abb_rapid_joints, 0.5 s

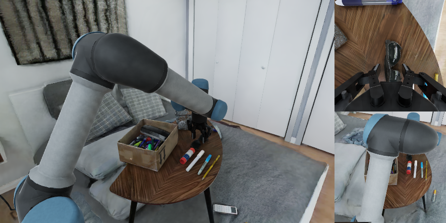R joints -191 -54 90 -126 -90 -5, 680 5 33, 0 0 -100, -10 -99 0, 52. Camera -48 -365 599, 71 55 -45, 59 -81 -6
MoveAbsJ [-190.9,-54.1,90.1,-126.2,-90.1,-5.1], vmax, fine, tool0;
g_MoveTo 51.7;

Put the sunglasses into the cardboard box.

MoveAbsJ [-190.8,-53.1,90.6,-127.6,-90.1,-5.1], vmax, fine, tool0;
g_MoveTo 52.0;
